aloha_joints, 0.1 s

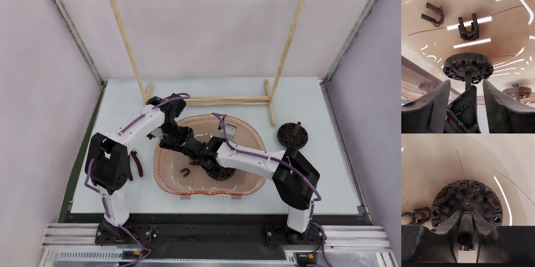R joints 58 106 79 -56 45 79, 269 -54 106, 64 -31 -70, -41 -91 2, 15. L joints -28 109 89 -68 14 -101, 293 70 127, -8 -22 -97, 96 -30 -1, 43. Camera -160 -7 976, 52 3 -85, 1 -100 -4
[-0.492, 1.908, 1.558, -1.194, 0.238, -1.756, 0.50, 1.008, 1.854, 1.376, -0.986, 0.788, 1.378, 0.17]

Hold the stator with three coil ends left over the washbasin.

[-0.492, 1.908, 1.558, -1.194, 0.238, -1.756, 0.51, 0.990, 1.737, 1.343, -0.859, 0.765, 1.132, 0.00]
